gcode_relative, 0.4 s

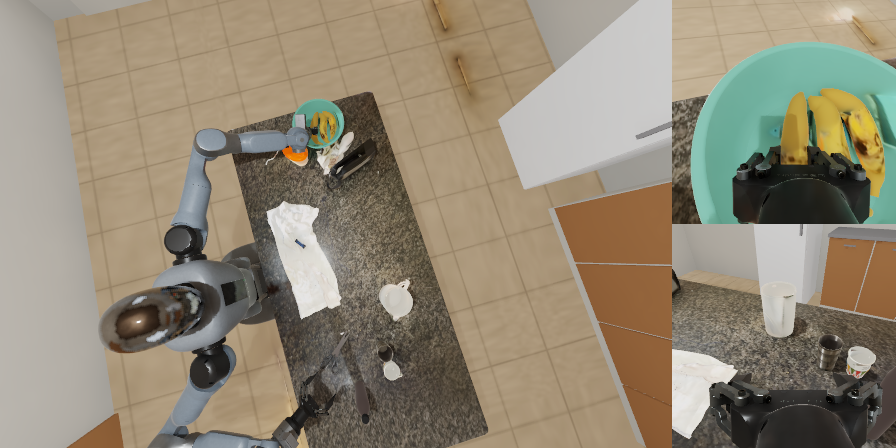R 301 -442 247, 75 32 -57, 39 -92 0, 103. L 553 691 20, 31 50 -81, 93 -35 14, 32. Camera 476 8 1329, 3 12 -99, 96 -29 0

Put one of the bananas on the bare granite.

T2 G91 G1 X-0.9 Y0.6 Z20.6 A0.0 B0.0 C0.0 S27.3
